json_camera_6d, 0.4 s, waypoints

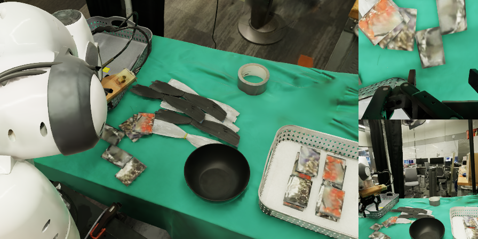R -224 -15 1063, 5 57 82, -68 62 -39, 71. Camera 961, 0 -56 -83
{"arm": {"position": [-0.224, -0.015, 1.063], "rotation": [0.735, 0.539, -0.411, -0.676, 0.624, -0.392], "gripper": 0.071}}

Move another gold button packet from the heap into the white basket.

{"arm": {"position": [-0.242, -0.017, 1.092], "rotation": [0.739, 0.528, -0.419, -0.671, 0.630, -0.390], "gripper": 0.070}}
